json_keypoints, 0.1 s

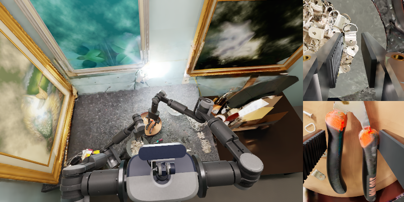R 498 9 29, -4 9 -100, -53 -85 -5, 56. L 346 110 41, -12 -2 -99, 59 -81 -6, 21. Camera -100 41 1290, 55 -3 -84, -7 -100 -1
{"right": {"points": [503.1, -1.1, 148.8, 517.7, 41.4, 31.3, 477.7, -22.6, 27.5]}, "left": {"points": [360.7, 112.6, 159.8, 358.4, 94.0, 39.6, 334.4, 127.0, 41.9]}}

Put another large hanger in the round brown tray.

{"right": {"points": [502.9, -1.4, 144.9, 516.5, 39.7, 27.5, 478.9, -20.7, 23.6]}, "left": {"points": [361.0, 111.6, 157.9, 358.1, 93.8, 37.5, 334.3, 126.6, 40.1]}}
